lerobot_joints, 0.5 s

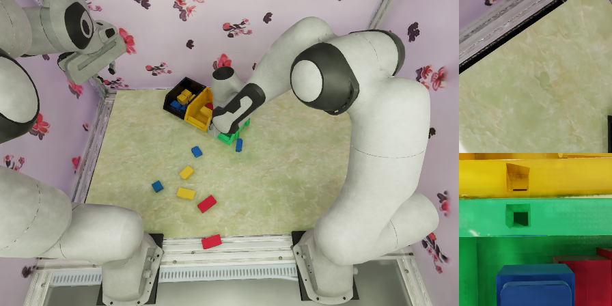R joints 17 34 15 -120 -23 152 38, 489 1 55, 4 -3 -100, 83 -56 4, 31. L joints -5 -5 14 -129 1 124 -3, 499 390 313, -1 0 -100, 83 -55 -1, 37. Camera -115 1 851, 51 -1 -86, -2 -100 0
{"right_j1.pos": 16.7, "right_j2.pos": 34.1, "right_j3.pos": 14.6, "right_j4.pos": -119.7, "right_j5.pos": -22.7, "right_j6.pos": 152.2, "right_j7.pos": 37.8, "right_grip.pos": 40, "left_j1.pos": -4.8, "left_j2.pos": -5.0, "left_j3.pos": 14.0, "left_j4.pos": -128.9, "left_j5.pos": 1.5, "left_j6.pos": 123.6, "left_j7.pos": -3.0, "left_grip.pos": 48}

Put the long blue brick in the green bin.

{"right_j1.pos": 17.1, "right_j2.pos": 34.9, "right_j3.pos": 14.2, "right_j4.pos": -119.7, "right_j5.pos": -23.1, "right_j6.pos": 152.9, "right_j7.pos": 38.2, "right_grip.pos": 56, "left_j1.pos": -4.8, "left_j2.pos": -5.0, "left_j3.pos": 14.0, "left_j4.pos": -128.9, "left_j5.pos": 1.5, "left_j6.pos": 123.6, "left_j7.pos": -3.0, "left_grip.pos": 49}
